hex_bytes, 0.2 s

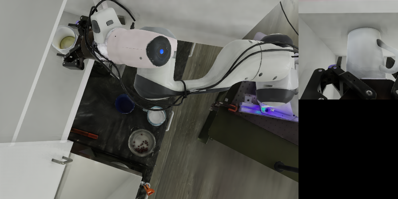R -234 882 272, -77 58 28, -33 1 -94, 87. Camera 1462, 1 99 12, 100 -1 0

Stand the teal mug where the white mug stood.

7F88007F4800800800012
